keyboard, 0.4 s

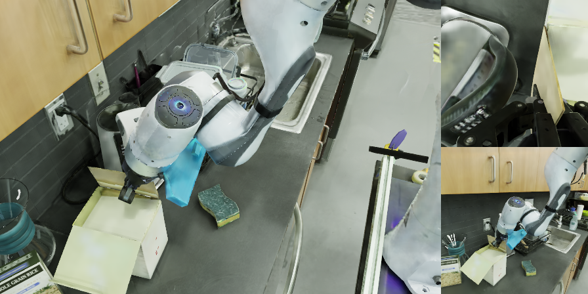R -199 615 517, -40 87 30, -27 20 -94, 3. Camera 801, 0 69 72, 100 0 0

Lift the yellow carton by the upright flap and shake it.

> d15 r30 s12 i2 e1 l3 x3
